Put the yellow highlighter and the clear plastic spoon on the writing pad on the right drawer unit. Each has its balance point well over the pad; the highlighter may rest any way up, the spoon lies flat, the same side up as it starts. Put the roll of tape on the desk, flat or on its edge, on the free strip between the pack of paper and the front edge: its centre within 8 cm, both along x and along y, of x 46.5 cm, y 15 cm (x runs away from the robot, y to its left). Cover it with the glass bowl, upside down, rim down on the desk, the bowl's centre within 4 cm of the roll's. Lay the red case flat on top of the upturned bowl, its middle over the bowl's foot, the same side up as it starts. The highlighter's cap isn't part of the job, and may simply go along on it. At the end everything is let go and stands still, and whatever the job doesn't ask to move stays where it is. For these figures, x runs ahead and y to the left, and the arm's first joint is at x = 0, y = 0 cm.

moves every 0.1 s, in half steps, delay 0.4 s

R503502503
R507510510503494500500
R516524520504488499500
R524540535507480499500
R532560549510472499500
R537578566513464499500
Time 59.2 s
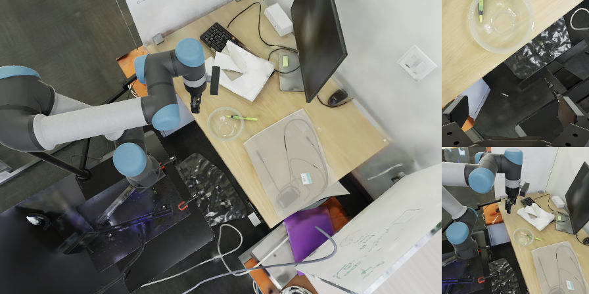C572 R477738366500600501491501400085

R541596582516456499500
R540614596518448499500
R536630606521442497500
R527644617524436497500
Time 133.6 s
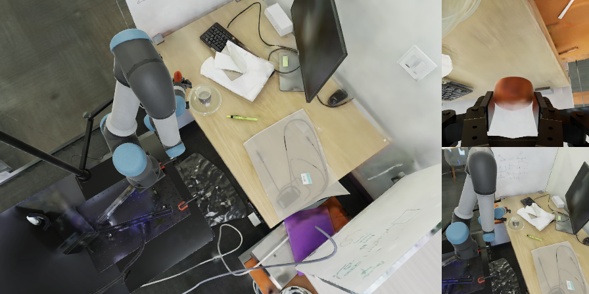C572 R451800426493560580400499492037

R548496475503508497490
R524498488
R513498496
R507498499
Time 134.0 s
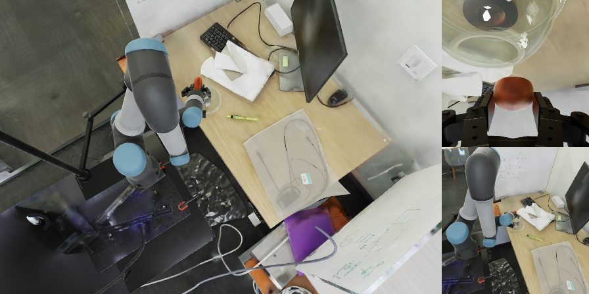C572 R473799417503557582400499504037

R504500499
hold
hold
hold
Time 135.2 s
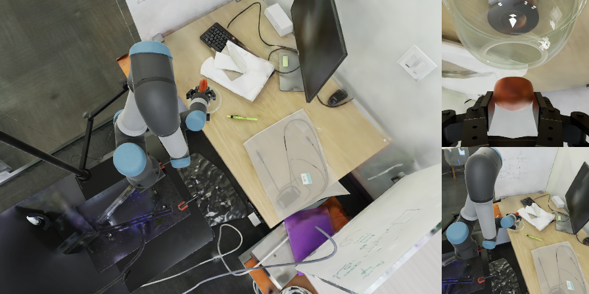C572 R476799415505556583400500506037

R501516499
R501514499
R501512499
R501512499
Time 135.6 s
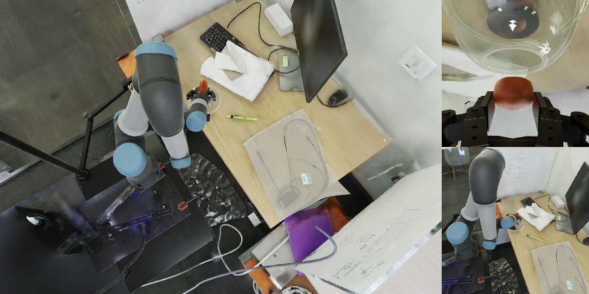C572 R476801415505556583400500506037

R501510499
R501508499
R500508500
R500508500
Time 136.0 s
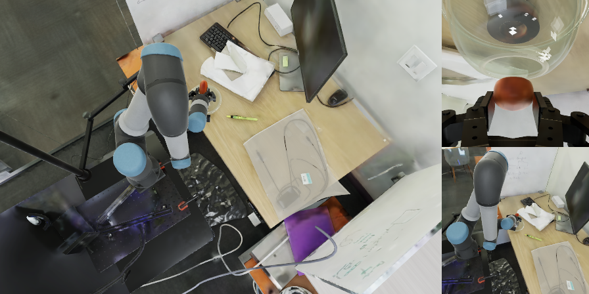C572 R476802415505556583400500506037

R500508500
R501508499
R501508499
R501508499
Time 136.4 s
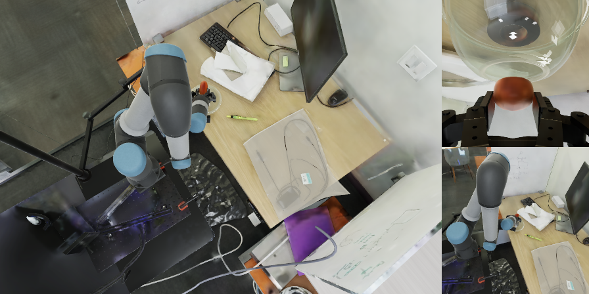C572 R476803415505556583400500506037

R501508499
R500508500
R500508500
R500506500
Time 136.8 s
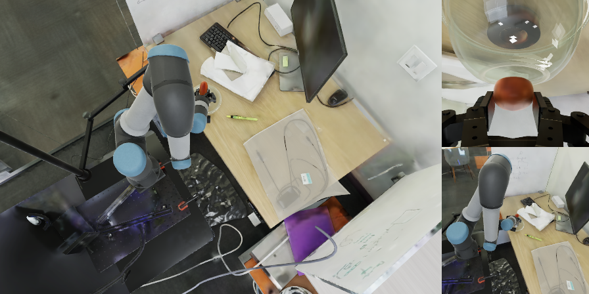C572 R476804415505556583400500506037

hold
hold
hold
hold
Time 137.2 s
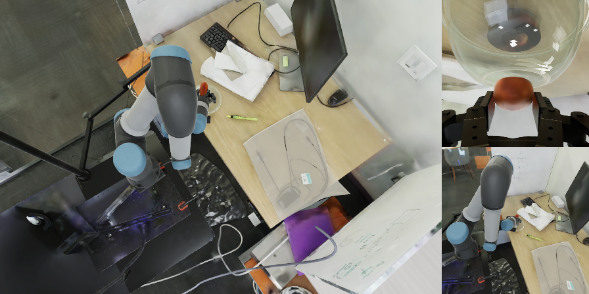C572 R476805415505556583400500506037

hold
R500500500501500501524
R500500500501500501524
R500500500501500501524
R500500500499500501524
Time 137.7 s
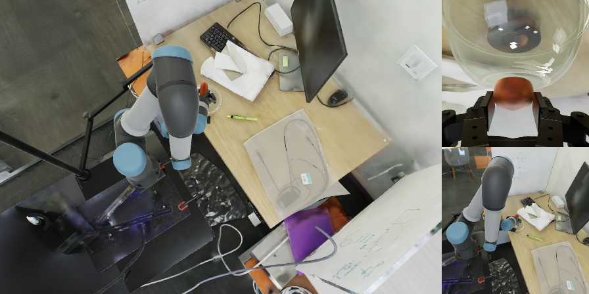C572 R476806415505556583400500506037

R500500500499500501524
R500500500499500501509
hold
hold
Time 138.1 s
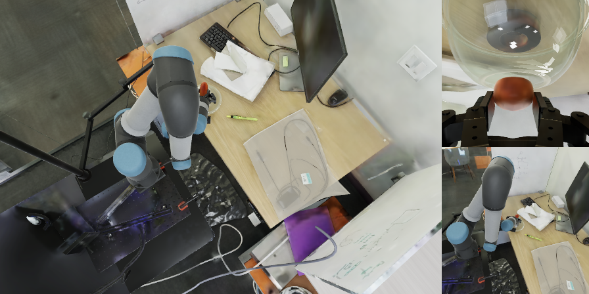C572 R476806415504555583400500506051

hold
hold
hold
hold
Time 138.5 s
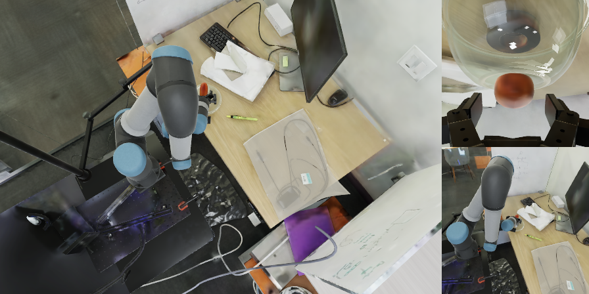C572 R476806415504556583400499506061

hold
R501478483
R503456465
R483434467493502498477
R461420473485502498477
R439418499476510495471
R423422520471518492471
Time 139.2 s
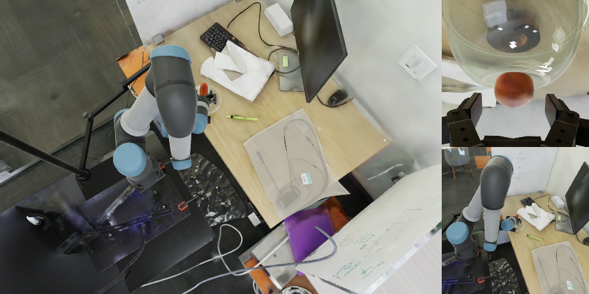C572 R477805414504556583400499506061

R434442523476516492480
R453462520483514494494
R473476512492508497500
R486488505496504498500
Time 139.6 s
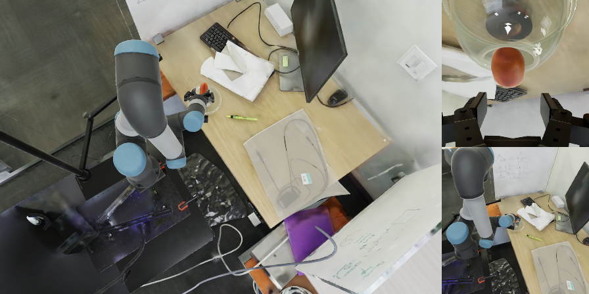C572 R472795412506562578400501507038

R491494503
R496498501
hold
hold
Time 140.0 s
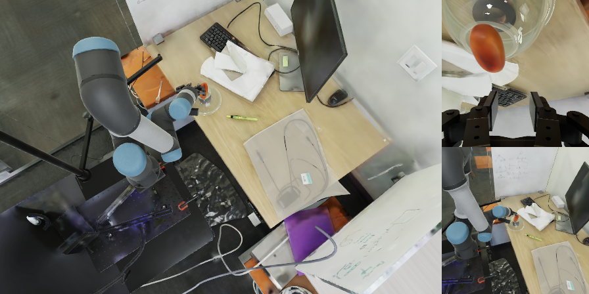C572 R467790414512567574401504513032

hold
R494508503
R475526515496498504500
R448552532488498508500
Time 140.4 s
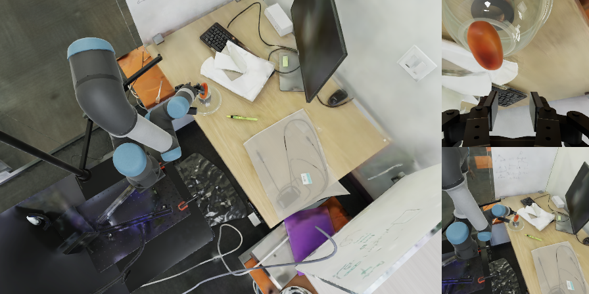C572 R466790414513567573401504513032

R413582551481496512500
R379610564477496513500
R346632569471496513500
R321648566471498510500
R304654554471498507500
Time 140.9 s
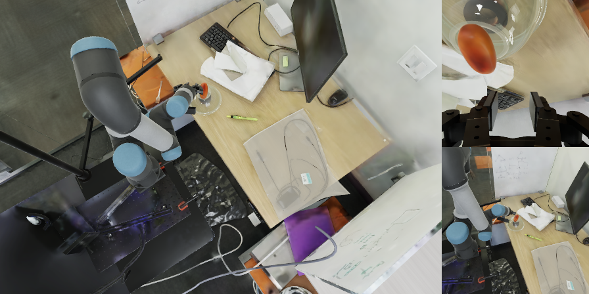C572 R462794416510569571401502512032

R299650537476500503500
R310638519480500499500
R334616507485502498500
R374588497492502497500
